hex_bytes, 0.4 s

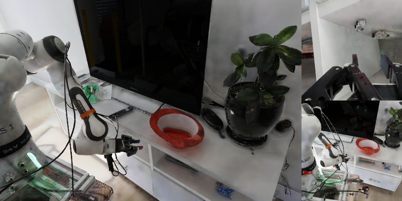R -128 789 784, 82 41 39, -38 -13 92, 41. Camera 685, -4 54 84, 100 8 0

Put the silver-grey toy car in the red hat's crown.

7FD80082E7EF8017F289C
